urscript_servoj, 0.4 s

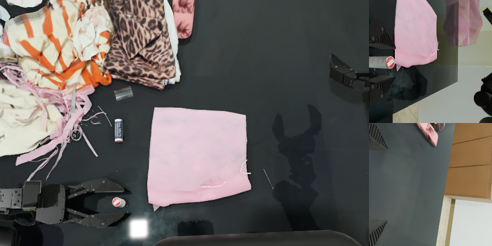R joints 4 -14 -22 -140 12 73 49, 485 -342 187, 80 21 -56, 27 -96 2, 108. L joints 32 34 10 -102 13 -19 -83, 189 184 46, 1 -93 -38, -100 -1 1, 48. Camera 146 34 815, 28 -1 -96, -5 -100 0
servoj([0.0730, -0.2424, -0.3753, -2.4412, 0.2015, 1.2705, 0.8529]) # right
rq_move(0) # right
servoj([0.5609, 0.6018, 0.1789, -1.7728, 0.2277, -0.3392, -1.4535]) # left
rq_move(142) # left

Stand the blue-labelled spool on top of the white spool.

servoj([0.6746, 0.6941, 0.3245, -1.9472, 0.3040, -0.1163, -1.4014]) # left
